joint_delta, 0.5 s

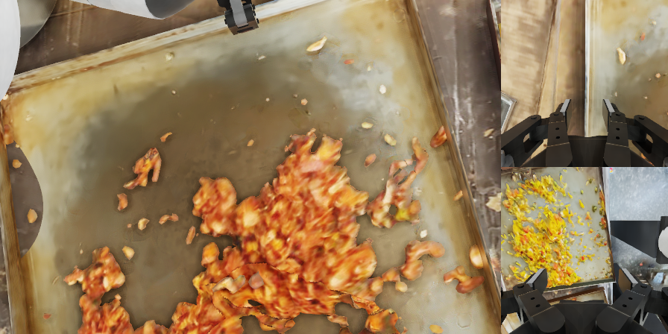R joints -1 -41 -1 -153 -1 112 45, 332 -285 324, 0 0 -100, -100 3 0, 85. L joints 1 38 -10 -103 10 140 13, 645 171 57, 0 1 -100, -96 -28 0, 38. Camera 284 34 754, 26 16 -95, 4 -99 -16

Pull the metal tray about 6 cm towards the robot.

L504503497503494499506500
